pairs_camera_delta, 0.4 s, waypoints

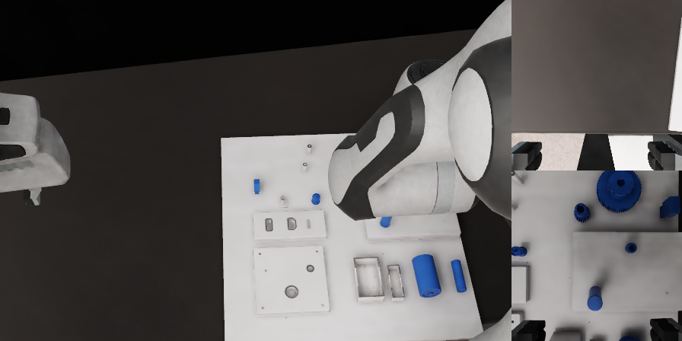R 211 47 1014, 0 56 83, 100 -5 3, 78. L -304 35 766, 0 57 82, 99 -13 9, 78. Camera 963, 0 -56 -83

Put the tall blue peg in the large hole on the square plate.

R: position x=+0 y=+12 z=+21 rotation rx=+0.0 ry=+0.3 rz=+0.5
